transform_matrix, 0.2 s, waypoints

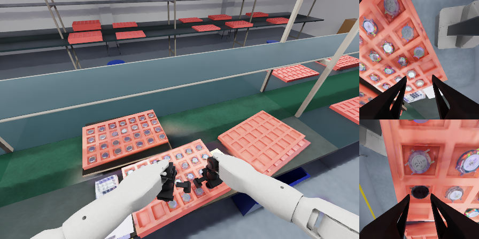R 566 -118 105, 0 0 -100, 90 44 0, 46. L 472 107 197, 0 0 -100, -100 9 0, 56. Base. Camera 157 60 948, 74 -1 -68, -1 -100 1
right matrix: -0.445 0.896 0.003 0.566 0.896 0.445 -0.003 -0.118 -0.004 0.002 -1.000 0.105; gripper: 0.046
left matrix: -0.089 -0.996 0.001 0.472 -0.996 0.089 0.005 0.107 -0.005 -0.001 -1.000 0.197; gripper: 0.056
base: 0.000 0.000 0.000

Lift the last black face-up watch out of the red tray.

right matrix: -0.453 0.891 -0.001 0.565 0.891 0.453 -0.005 -0.117 -0.004 -0.003 -1.000 0.097; gripper: 0.045
left matrix: -0.089 -0.996 0.002 0.472 -0.996 0.089 0.006 0.107 -0.006 -0.002 -1.000 0.197; gripper: 0.058
